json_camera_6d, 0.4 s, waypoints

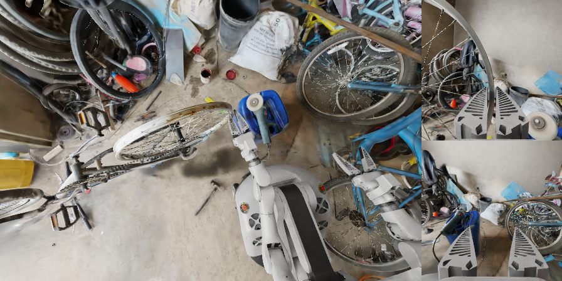R 655 55 793, -20 -82 54, 98 -22 2, 119. L 106 -131 813, -39 -91 12, 92 -39 0, 22. Camera 1416, 0 -19 -98
{"right": {"position": [0.655, 0.055, 0.793], "rotation": [-0.104, -0.525, -0.844, 0.975, -0.221, 0.018], "gripper": 0.119}, "left": {"position": [0.106, -0.131, 0.813], "rotation": [-0.046, -0.116, -0.992, 0.919, -0.395, 0.004], "gripper": 0.022}}

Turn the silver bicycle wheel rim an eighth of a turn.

{"right": {"position": [0.655, 0.055, 0.793], "rotation": [-0.104, -0.525, -0.844, 0.975, -0.221, 0.018], "gripper": 0.119}, "left": {"position": [0.106, -0.131, 0.813], "rotation": [-0.046, -0.115, -0.992, 0.919, -0.395, 0.004], "gripper": 0.013}}
